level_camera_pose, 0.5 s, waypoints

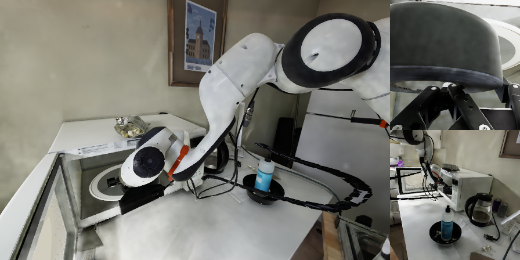R -264 380 512, -49 61 63, -79 0 -61, 46. Camera 502, 1 30 95, 100 -4 0
R434595378451561563421500439046

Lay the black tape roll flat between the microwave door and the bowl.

R434596378451560563421500438006
